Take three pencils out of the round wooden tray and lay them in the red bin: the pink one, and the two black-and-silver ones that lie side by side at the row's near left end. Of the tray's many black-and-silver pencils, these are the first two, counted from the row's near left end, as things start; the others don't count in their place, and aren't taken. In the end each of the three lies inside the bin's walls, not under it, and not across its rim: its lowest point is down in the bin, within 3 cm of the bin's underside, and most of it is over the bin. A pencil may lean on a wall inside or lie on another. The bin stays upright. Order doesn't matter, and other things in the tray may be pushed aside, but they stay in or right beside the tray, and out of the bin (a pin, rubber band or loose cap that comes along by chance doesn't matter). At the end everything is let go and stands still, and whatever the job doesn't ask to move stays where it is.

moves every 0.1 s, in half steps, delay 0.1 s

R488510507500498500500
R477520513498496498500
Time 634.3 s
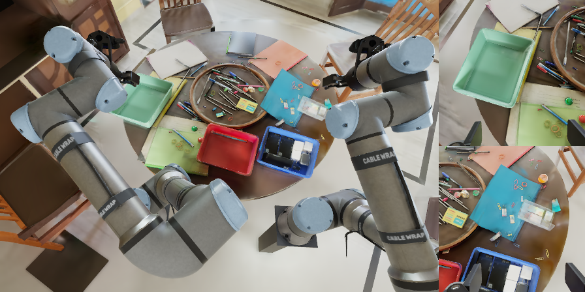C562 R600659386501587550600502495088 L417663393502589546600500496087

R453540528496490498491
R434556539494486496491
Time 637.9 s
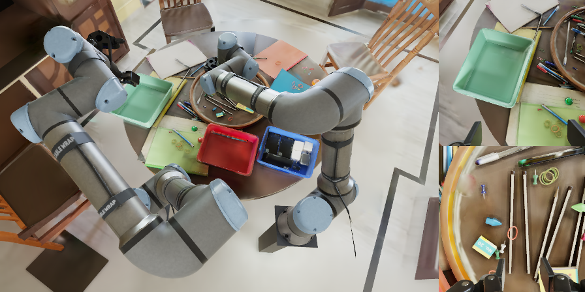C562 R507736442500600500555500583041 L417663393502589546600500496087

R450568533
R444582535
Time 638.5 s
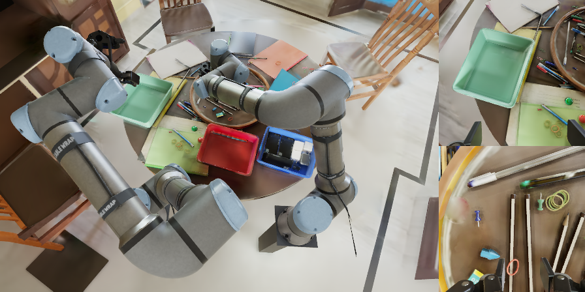C562 R499749447500600500555500583041 L417663393502589546600500496087

R490552507
R496540502
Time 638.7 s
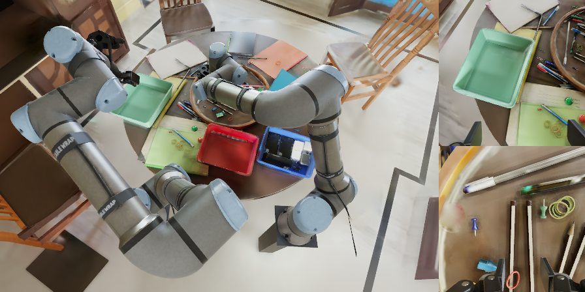C562 R497753448499600500555500583041 L417663393502589546600500496087

R500532500
R502526498
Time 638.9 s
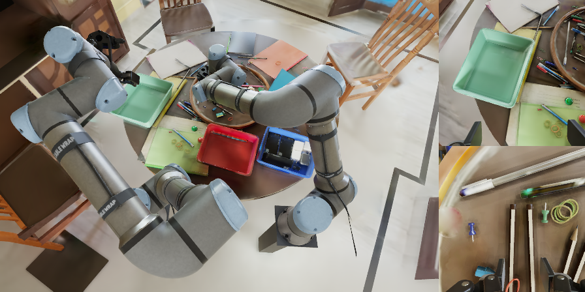C562 R497755448499600500555500583041 L417663393502589546600500496087

R502522498
R502518498
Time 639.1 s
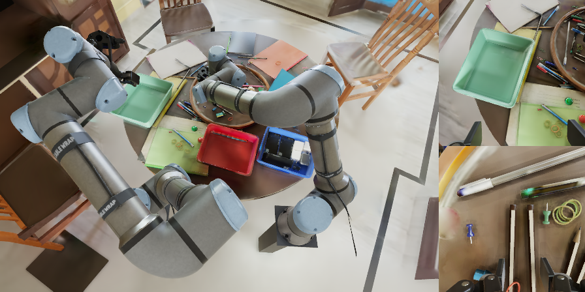C562 R497757448499600500555500583041 L417663393502589546600500496087

R502514498
R502510498498500498460
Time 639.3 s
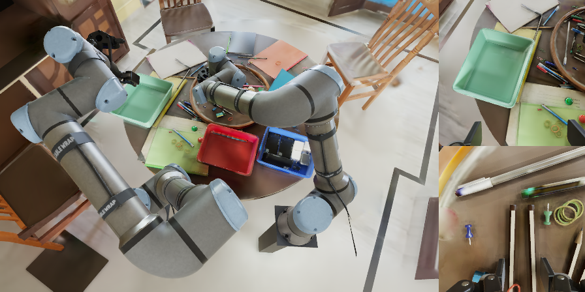C562 R497758448499600500555500583041 L417663393502589546600500496087

R502508498498500498460
R502506500498500500460
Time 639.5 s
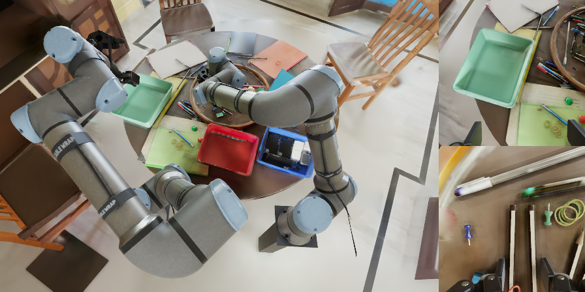C562 R497758448500600500555500583041 L417663393502589546600500496087

hold
R500502500500500500475
